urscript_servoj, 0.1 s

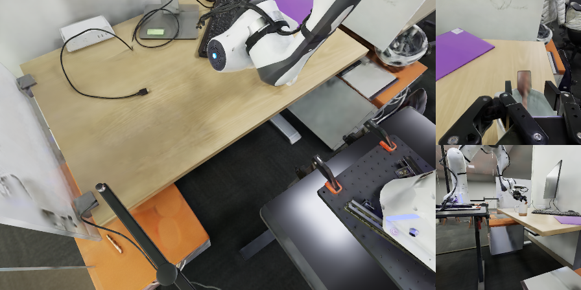R joints 8 40 5 -117 -77 107 -26, 547 -101 150, 11 -91 -40, -99 -12 0, 48. Camera 163 445 676, 37 -26 -89, -56 -83 1
servoj([0.1337, 0.6902, 0.0874, -2.0360, -1.3427, 1.8675, -0.4585])
rq_move(115)

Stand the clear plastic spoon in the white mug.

servoj([0.1795, 0.6183, 0.1515, -2.0466, -1.2426, 1.7820, -0.4994])
